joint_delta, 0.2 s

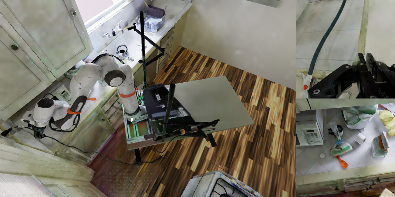R joints 15 -5 1 -132 -4 167 -15, 623 190 346, 60 17 -78, -50 84 -20, 11. Camera -42 619 1294, -10 -52 -85, -98 19 0

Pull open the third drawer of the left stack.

R463477535458354453595505
